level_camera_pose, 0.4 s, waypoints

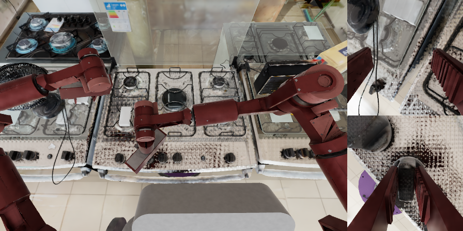R -111 718 174, -12 99 6, 62 3 79, 16. L -362 593 378, -47 88 11, 83 39 39, 60. Camera 756, 0 89 46, 100 0 0
R472680293488599506562503579016 L409648345453588511583539539060

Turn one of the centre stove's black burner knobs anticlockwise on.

R472679293488599505496494600031 L417646332470595503590530468060
